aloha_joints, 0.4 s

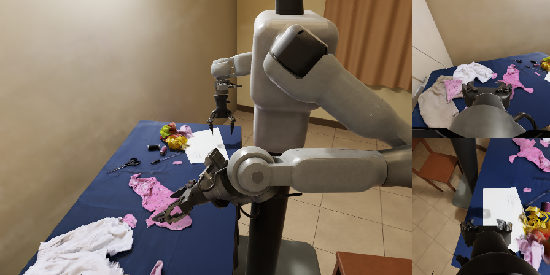R joints 73 -32 -124 112 -15 11 -81, 204 -369 48, -9 30 -95, 96 28 0, 89. L joints 117 -69 -71 -136 -23 34 33, 287 330 197, 76 -22 -61, -27 -96 1, 89. Camera 95 880 707, 13 -87 -48, -99 -15 0
[2.044, -1.208, -1.247, -2.369, -0.399, 0.590, 0.568, 1.00, 1.274, -0.567, -2.170, 1.949, -0.254, 0.191, -1.412, 1.00]

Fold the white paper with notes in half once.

[2.044, -1.208, -1.247, -2.369, -0.399, 0.590, 0.568, 1.00, 1.289, -0.563, -2.217, 1.933, -0.274, 0.191, -1.384, 0.70]
